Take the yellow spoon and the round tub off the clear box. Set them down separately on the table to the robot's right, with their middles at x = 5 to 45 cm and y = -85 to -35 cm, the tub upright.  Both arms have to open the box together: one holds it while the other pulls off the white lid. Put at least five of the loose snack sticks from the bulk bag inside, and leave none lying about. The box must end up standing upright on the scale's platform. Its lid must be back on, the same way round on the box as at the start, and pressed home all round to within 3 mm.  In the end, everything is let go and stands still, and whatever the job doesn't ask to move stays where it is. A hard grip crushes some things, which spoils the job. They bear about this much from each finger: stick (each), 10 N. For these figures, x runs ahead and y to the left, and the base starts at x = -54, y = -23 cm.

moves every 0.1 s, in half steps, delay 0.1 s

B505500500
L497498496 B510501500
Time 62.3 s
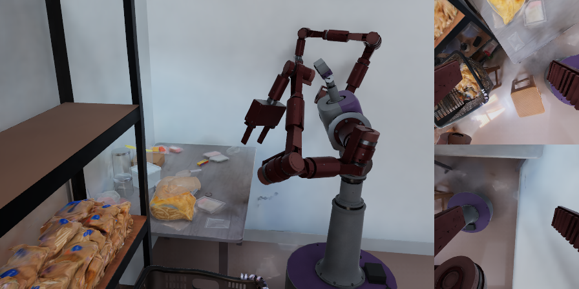C520 R612615794492600503513498599092e704544761 L533624588461592506567523571092e555619522 E500536

L497498496 B515501500
B518501500
L499498496 B519501500
B519502500
B519502500
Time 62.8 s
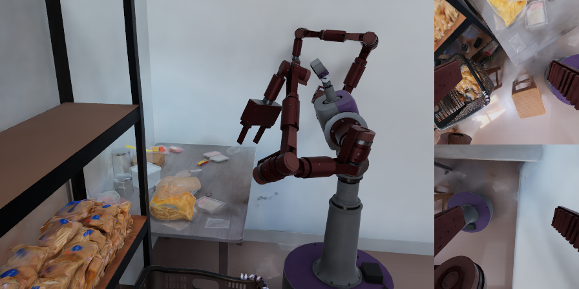C520 R607615794492600503513498599092e700544762 L528624589461592506567523571092e551619523 E500536

B519502500
B520502500
B520502500
B520502500
B519502500
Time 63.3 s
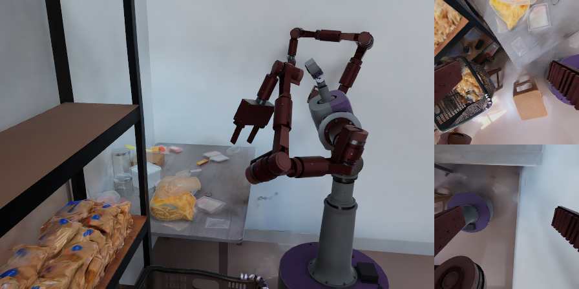C520 R601615795492600503513498599092e694544762 L522624589461592506567523571092e545619523 E500536

B519502500
B519502500
B519502500
B519502500
B519502500
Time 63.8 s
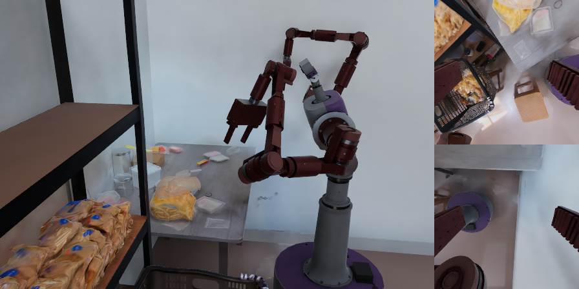C520 R595615795492600503513498599092e688544763 L516624590461592506567523571092e538619524 E500536

B519502500
B520502500
B520502500
B520502500
B519502500
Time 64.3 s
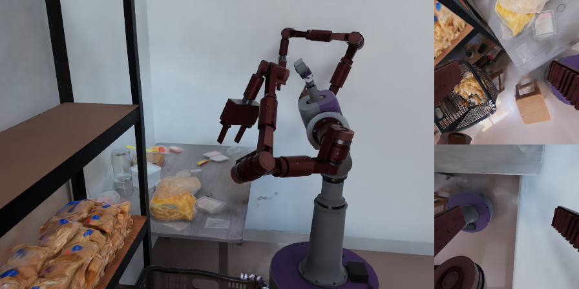C520 R589615796492600503513498599092e682544763 L510624590461592506567523571092e532619524 E500536

B519502500
B519502500
B519502500
B519503500
B519503500
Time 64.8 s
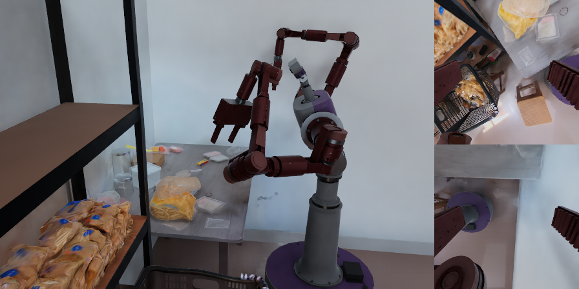C520 R583615796492600503513498599092e676544764 L504624591461592506567523571092e526619525 E500536

B519503500
B520502500
B520502500
B520502500
B519502500
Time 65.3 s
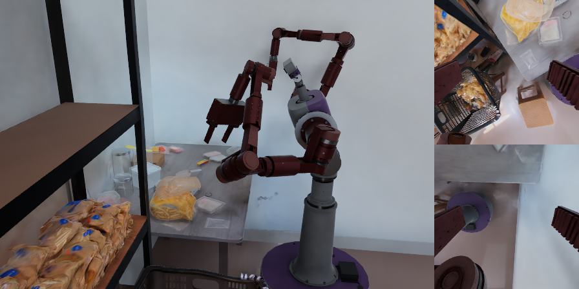C520 R577615797492600503513498599092e669544764 L498624591461592506567523571092e520619525 E500536

B519502500
B519502500
B519502500
B519502500
B519502500
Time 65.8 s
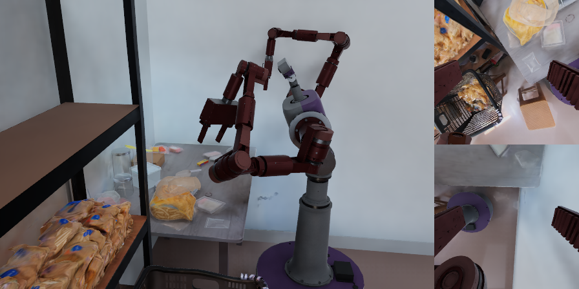C520 R571615797492600503513498599092e663544765 L492624592461592506567523571092e514619526 E500536

B519502500
B519502500
B520502500
B520502500
B520502500
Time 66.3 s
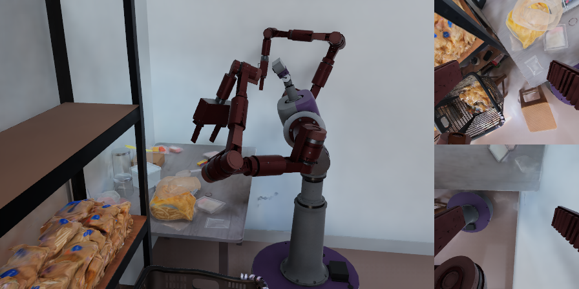C520 R565615798492600503513498599092e657544765 L486624592461592506567523571092e508619526 E500536

B519502500
B519502500
B519502500
B519502500
B519502500
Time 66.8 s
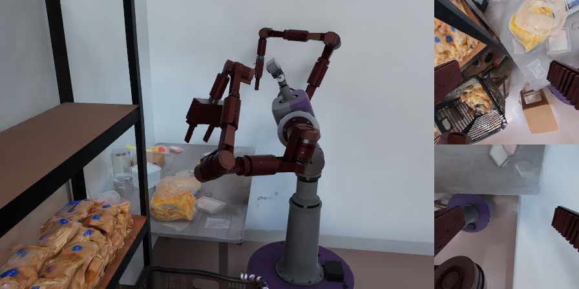C520 R559615798492600503513498599092e651544766 L480624593461592506567523571092e502619527 E500536

B519502500
B514502500
B510502500
B505502500
hold
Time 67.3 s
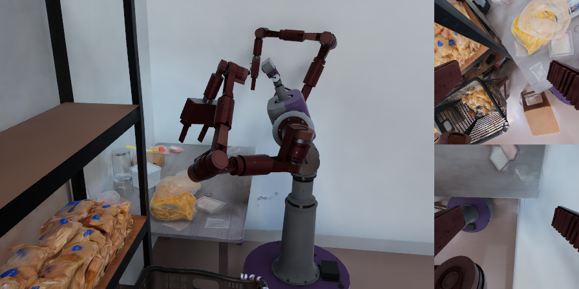C520 R554615799492600503513498599092e646544766 L475624593461592506567523571092e497619527 E500536

hold
hold
R472512488501498506500
R442526474500496512500
R424536464500494516493
R413540460501494518493
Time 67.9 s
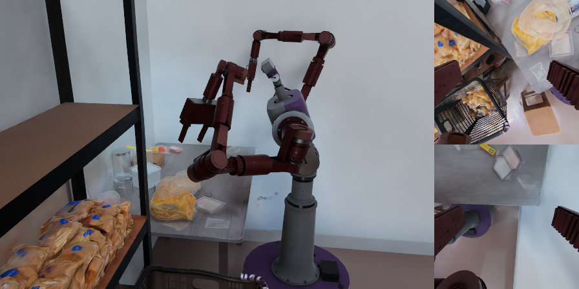C520 R545618795485599504511498599090e644542767 L475624593461592506567523571092e497619527 E500536

R409542458499494518494
R409542458499494518500
R411542458501494518494
R409542456501494518495
R411542456501494518494
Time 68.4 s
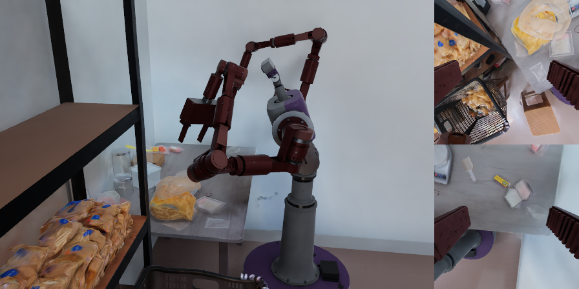C520 R520629784467594502505500600080e634538769 L475624593461592506567523571092e497619527 E500536

R409542458501494518495
R409542460501494518494e429482528
R411544458499494518495e422484531
R410542452499494518494
R412542452501496518495
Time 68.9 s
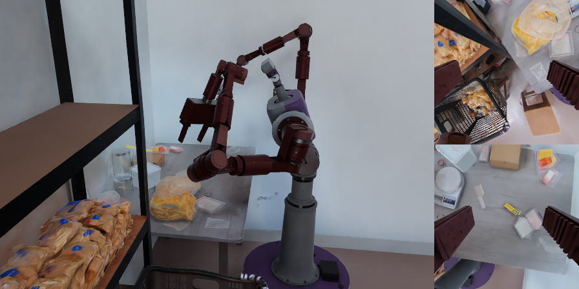C520 R495640772450587500500500600071e615533773 L474624593461592506567523571092e497619527 E500536

R414542450503498518494
R417540445501500518495
R420538439501500518494
R420538437503502518495
R424536432503506518495
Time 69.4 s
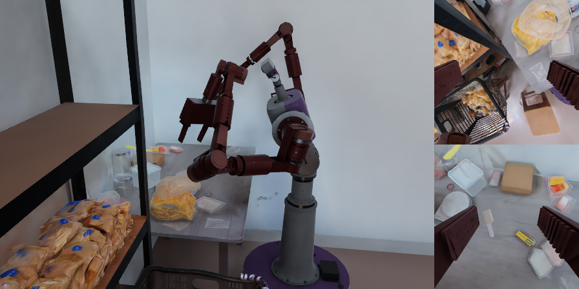C520 R472650757435576500499500600061e590532769 L474624593461592506567523571092e497619527 E500536

R427534428503508518500
R430532423505508518500
R434530421504510516500
R437528414503514518487
R441524412505514518487
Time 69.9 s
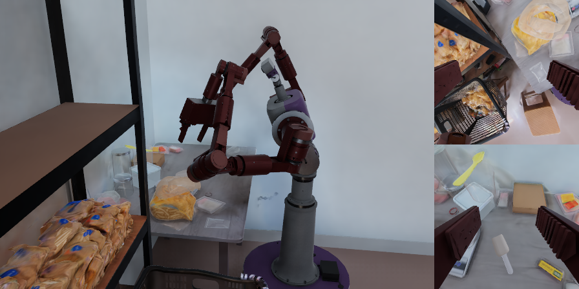C520 R452658738423563508510499600054e569540742 L474624593461592506567523571092e497619527 E500536

R443524411504514516495
R443522411505516518500
R441528409499524518500e371548533
R442532407499526518500e357568535
R455532426498518512500
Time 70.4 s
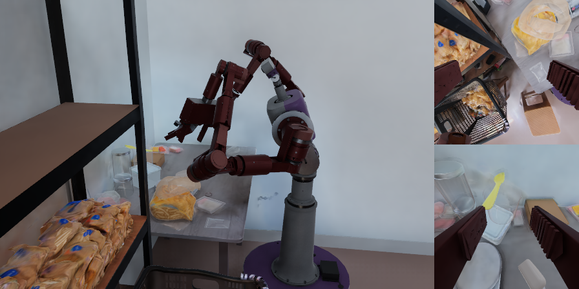C520 R436662713415548522524497597045e553555724 L474624593461592506567523571092e497619527 E500536

R465526440499512510500
R482514470501508504500e446542516
R499510490e478514513
R502504498
hold
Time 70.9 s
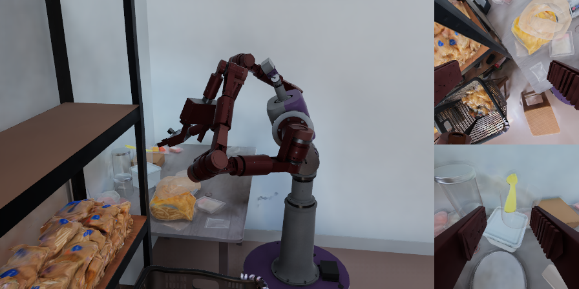C520 R430666702414543529532500595045e535567727 L475624593461592506566523571092e497619527 E500536

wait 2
R479520511
R458538520
R453544523e441550537
R451542523e436554545
R456538520500502500500
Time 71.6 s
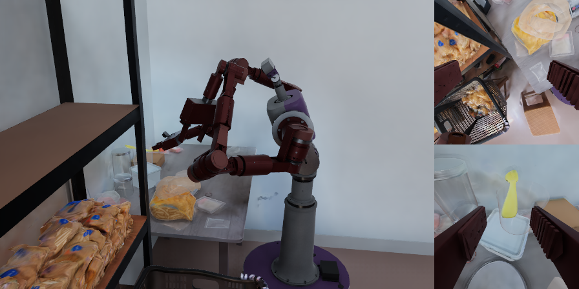C520 R421673706414543529532500595045e528573731 L475624593461592506566523571092e497619527 E500536

R462524515
R481512509500500500495e474524528
R496504503500500498495e483512525
R500502502500502498491
R502502500500500500491
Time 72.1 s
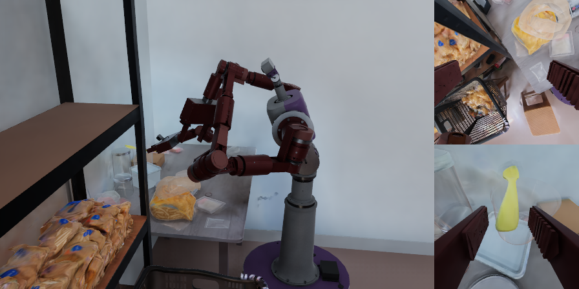C520 R415677709415543530532499595039e521580737 L475624593461592506566523571092e497619527 E500536

R500500498500500500491
R498500500500500500491
R500502500500500500491
R500500500500500500491
R500500500500500500491
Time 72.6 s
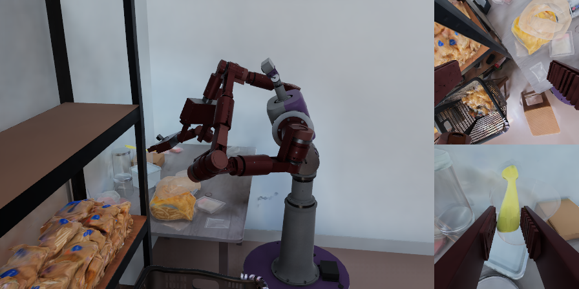C520 R415677709415543530533499595024e521580737 L475624593461592506566523571092e497619527 E500536

R500500500500500500491
R500500500500500500495
R500500500500500500495
R500500500500500500495
R500500500500500500506
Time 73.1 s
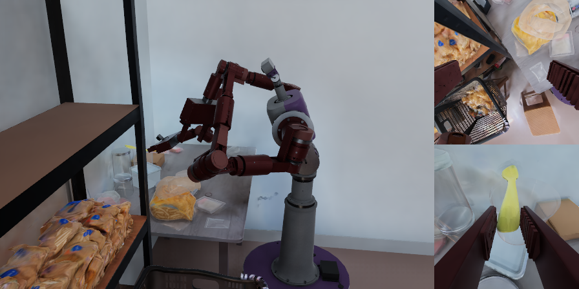C520 R415677709415543530533499595024e521580737 L475624593461592506566523571092e497619527 E500536

hold
hold
R510474513
R520450525
R529464561e507456566
R533486592e502462587
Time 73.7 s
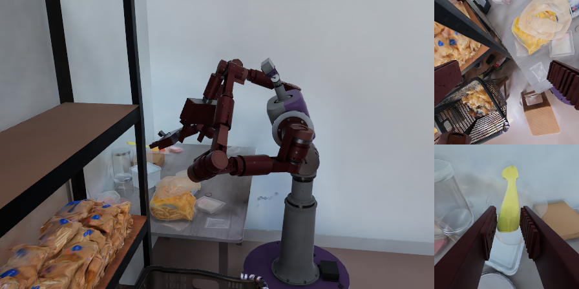C520 R418671713415543529532499595024e523574741 L475624593461592506566523571092e497619527 E500536

R535498608
R535500606
R535504606
R539508604
R540518601500498500500
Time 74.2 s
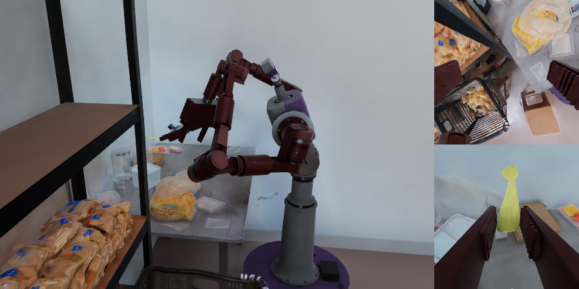C520 R427671740415543529532499595024e525566761 L475624593461592506566523571092e497619527 E500536

R542528597
R548540596499498496500e509494551
R549544590e508498545
R548550584499496496500
R550558580499494496500
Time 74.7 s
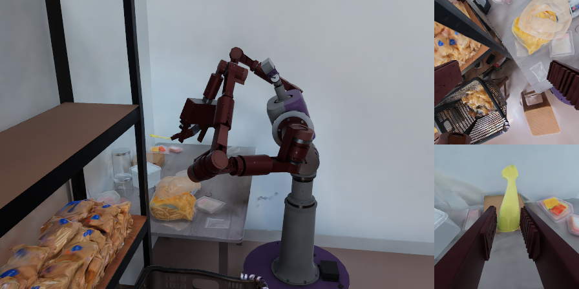C520 R439680765415545527530500595024e527565776 L475624593461592506566523571092e497619527 E500536

R551564576499496496500
R551566574499496496500e489534548
R551568574499496496500e488536546
R552570571499494494500
R552570571499494494500
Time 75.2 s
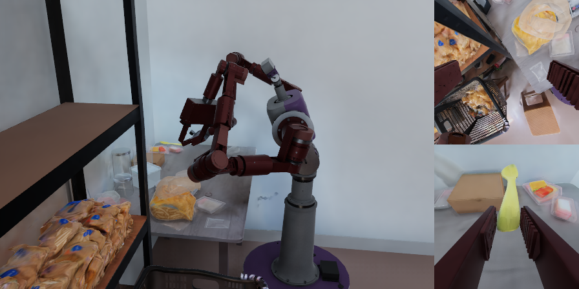C520 R453697785415548522525500597024e525574792 L475624593461592506566523571092e497619527 E500536

R552568571499496496500
R542560553
R531550536500498498500
R524546525
R521546519
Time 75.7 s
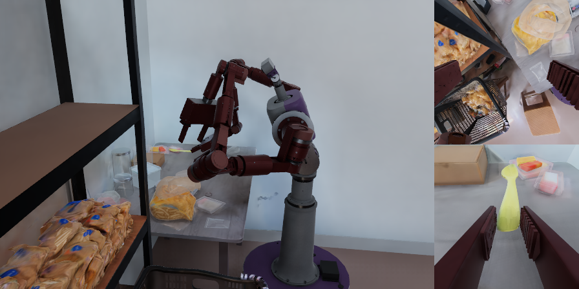C520 R464713798415550519521500598024e522586804 L475624593461592506566523571092e497619527 E500536

R518544514
R516542512
R509524507500500500522
R504506501500500500522
R502500502500500500506
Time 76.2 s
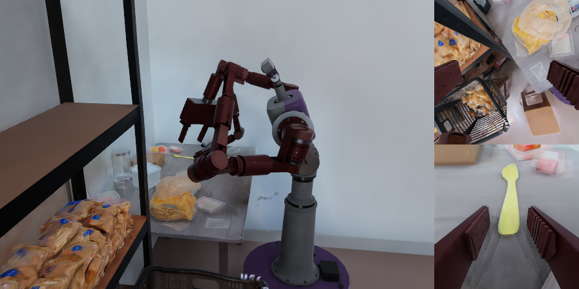C520 R468722801416550518521500598042e519595806 L475624593461592506566523571092e497619527 E500536

hold
hold
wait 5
R502472500500500500504
R506444497
R488434469499494504508
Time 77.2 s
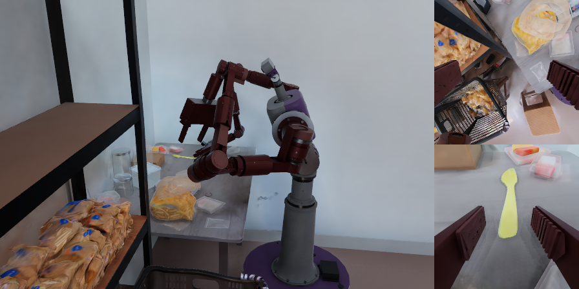C520 R468718801416550518521500598048e520592806 L475624593461592506566523571092e497619527 E500536

R471434439499490510507
R461448423500486514507
R455464413500484514506
R453468410500484514507
R455470409500484514506
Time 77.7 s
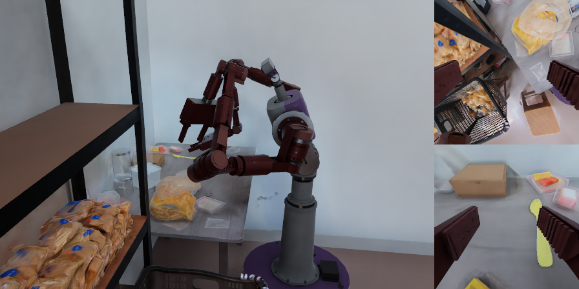C520 R460704784409541509511503599063e521585800 L475624593461592506567523571092e497619527 E500536

R455470411500484514507
R455470411500484514505
R455470409500484514506
R455470409500482516505
R457470409500482516507
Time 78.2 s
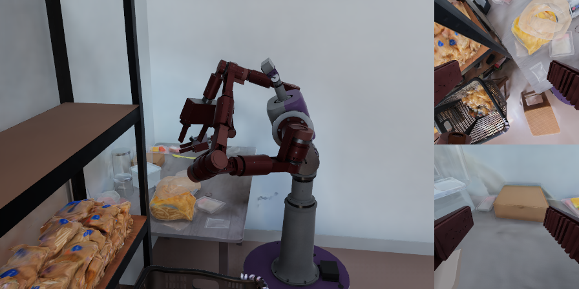C520 R447696760404528495496503600075e516587789 L475624593461592506567523571092e497619527 E500536

R457470411500484514506
R455470409500484514512
R455470409500484514511
R455470413500486514500
R454474420502486512500
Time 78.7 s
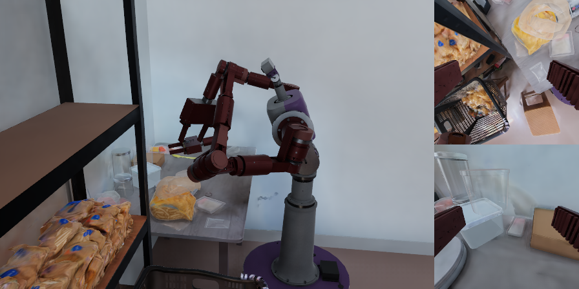C520 R434687737403514480480502598092e513589778 L475624593461592506567523571092e497619527 E500536

R449486443501490508500
R446496463501496504500
R448500475
R451502483
R475502491
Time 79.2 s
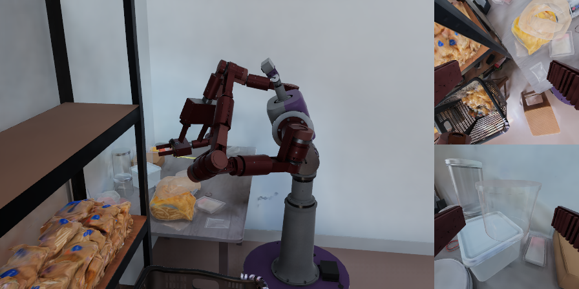C520 R421685724404509474474500597092e511592772 L475624593461592506567523571092e497619527 E500536

R495502497
hold
hold
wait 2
R483504496
R464510491
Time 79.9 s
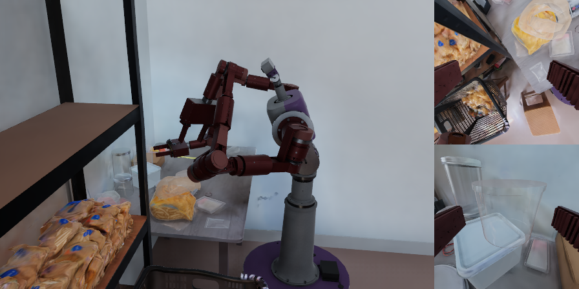C520 R418685723404509474474500597092e510593771 L475624593461592506567523571092e497619527 E500536

R464510489
R470508490
R473504492
R473502494
R485502496500500500492
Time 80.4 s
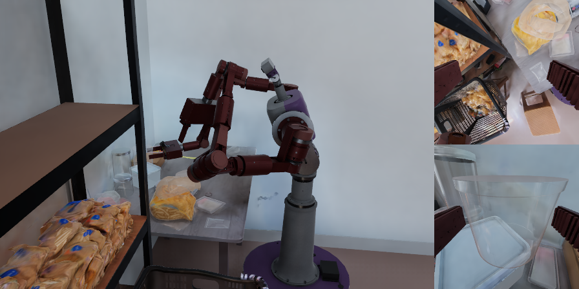C520 R409687721404509474474500597092e509597769 L475624593461592506567523571092e497619527 E500536

R498500498500500500492
R500500500500500500494
R500500500500500500494
R500500500500498500494
R500500500500500500504
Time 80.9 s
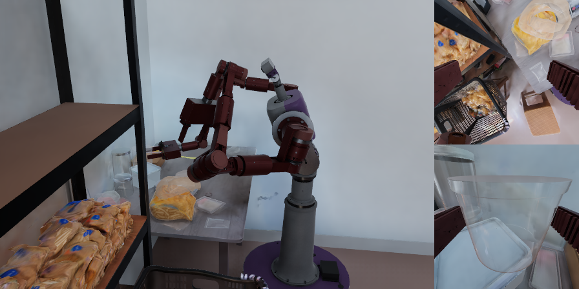C520 R408687721404509474474500597091e509598768 L475624593461592506567523571092e497619527 E500536

hold
hold
hold
hold
R500476502
R500454502
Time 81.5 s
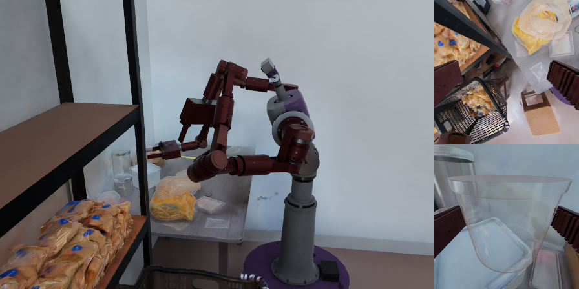C520 R408687721404510475474500597091e509597769 L475624593461592506567523571092e497619527 E500536

R523458521
R545472544
R562488564
R573498575
R575502576
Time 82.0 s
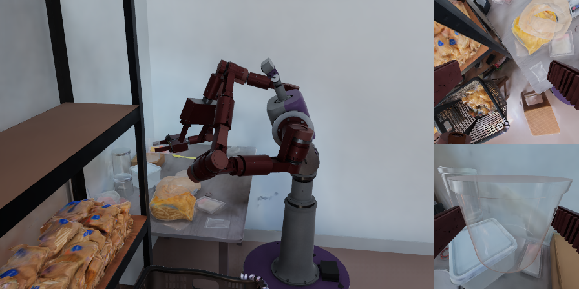C520 R419680729404510474473500596091e513588775 L475624593461592506566523571092e497619527 E500536

R575500576
R576504578
R576508578
R569528575
R563550572
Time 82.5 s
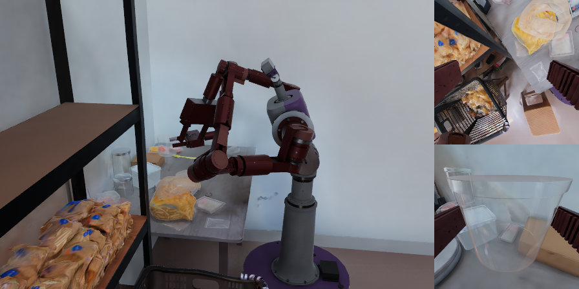C520 R439682750404509474473500596091e516587788 L475624593461592506566523571092e497619527 E500536

R545574560
R531590550
R524590539
R519580532
R511556519
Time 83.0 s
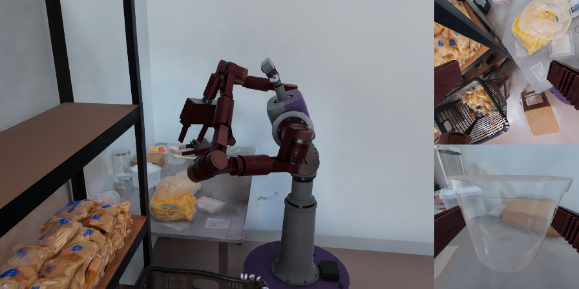C520 R449701764404509474474500597091e512604795 L475624593461592506566523571092e497619527 E500536

R505540507
R502532502
R500530500
R500518500500500500514
R500506500
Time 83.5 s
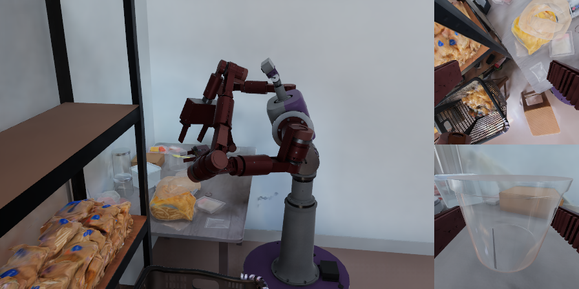C520 R450711766404510474474500597091e510614796 L475624593461592506566523571092e497619527 E500536

hold
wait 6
R525490507
R550484513
R559478514
R558468512
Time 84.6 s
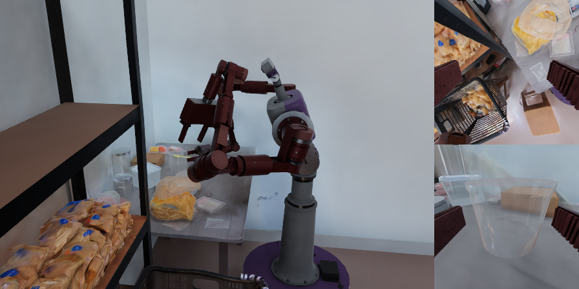C520 R457709767404509474474500596092e511613797 L475624593461592506566523571092e497619527 E500536

R541440492
R527416474504498501500
R502430455523494507493
R485454439540492509493
R475476435548488511488
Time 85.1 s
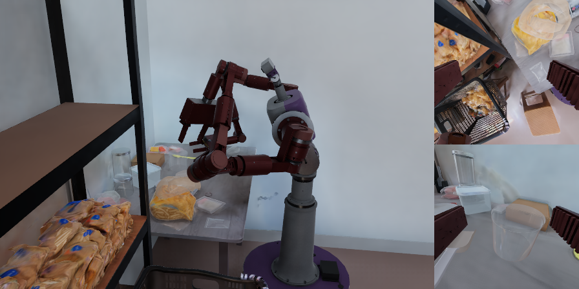C520 R464694763404510473472488595088e513600794 L475624593461592506567523571092e497619527 E500536

R473494437552488511490e492474428
R473500439552488511488e494478428
R471502441552488511490
R471502439552488511488
R473502435552488511490
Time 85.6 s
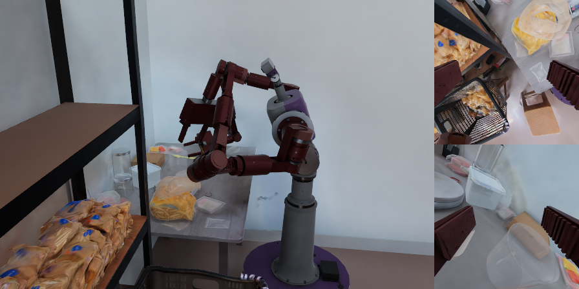C520 R457693746406515469466442574067e512592773 L475624593461592506567523571092e497619527 E500536

R473502437552488511488
R471502438552488511490
R471502439552488511488e514482441
R473502439550488511490e514482458
R471502439548490511483
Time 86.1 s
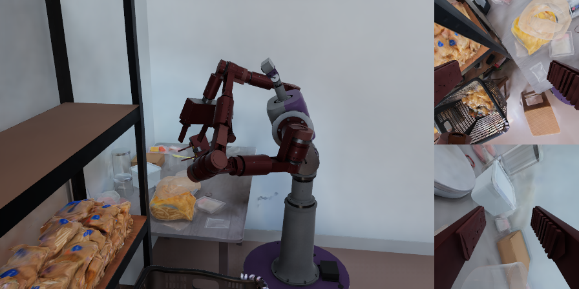C520 R450694730408522467468411531046e515587752 L475624593461592506567523571092e497619527 E500536

R471504438550488511485
R466514444542490508495e508498471
R459518451533492507500e494508501
R455526468517496504500
R457532480
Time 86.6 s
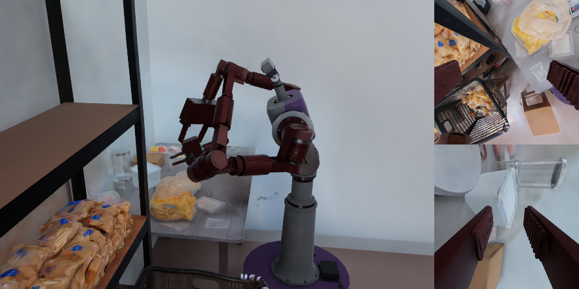C520 R440697716409526469475403492032e517586742 L475624593461592506567523571092e497619527 E500536

R477520491e482520529
R496504499e488504530
hold
hold
hold
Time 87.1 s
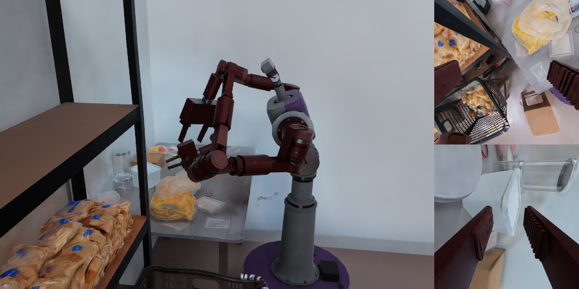C520 R435700714409526468475403492032e514590745 L475624593461592506567523571092e497619527 E500536

hold
R487506496
R473510492
R468512490e482520543
R469512492e480522555
R469512496
R471512492
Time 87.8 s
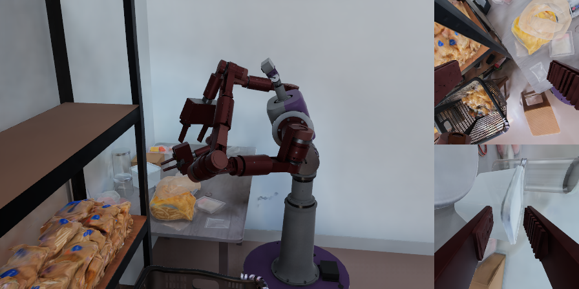C520 R428703712409526469475403491031e511594751 L475624593461592506566523571092e497619527 E500536

R485508494500498500469e493512519
R498502498500498500469e495504519
R500498502500500500490
R500500502500500500490
R500500500500500500490
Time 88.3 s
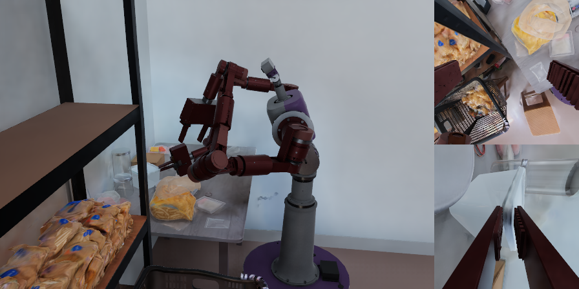C520 R425704709409526467476403491011e510595753 L475624593461592506566523571092e497619526 E500536

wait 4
R500474500
R500450500
R512440496 Le523476475
R523440493e520448525 Le530470468
R556464480500496500490e513466522
R585488472498492500490
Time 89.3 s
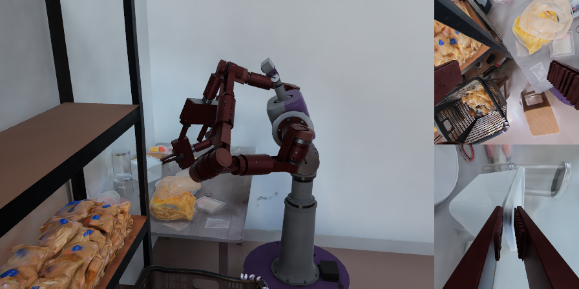C520 R430693709409527467475404491011e514586755 L475624592461592506566523572092e500616524 E500536

R595498471500492500490 L492518529502492500500e511476490
R599500468500492500490 L484534559506484501500e503474504
R595500469500492500490 L480544575508480501500
R595500469500494500490e494510501 L478552588508478499500
R569504476e488520514 L477554592508478501500
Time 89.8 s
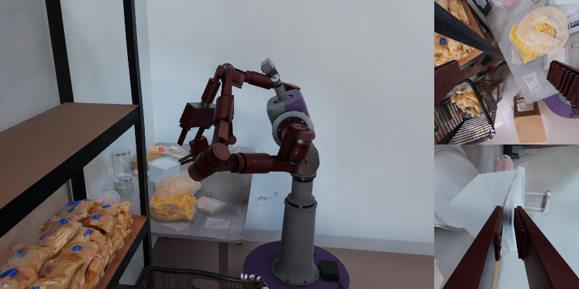C520 R456692701412526460476403489011e515584753 L471631605460592505555520581092e497614528 E500536

R544514486498496498490 L475556592508476501500
R522520495 L474556590508476499500
R506526497 L476556590508478501500
R502516498500500500518e485526524 L476554590508478501500
R500504500500500500518e489516534 L474556590506476499500e471512581
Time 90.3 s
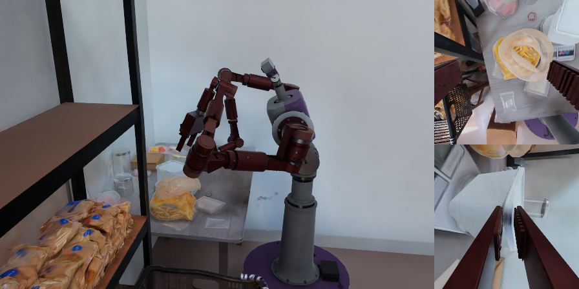C520 R464695698413526458477403489016e512589754 L465645630458591504535512593092e487615547 E500536

R498500502500502500507 L474556588506476501500e473516583
L474556590508478501500
R508498501499504506500 L474556588508478501500
R514498500496510513500e480556505 L474556588506476501500
R522500499492514517500e472586502 L476556590504476501500
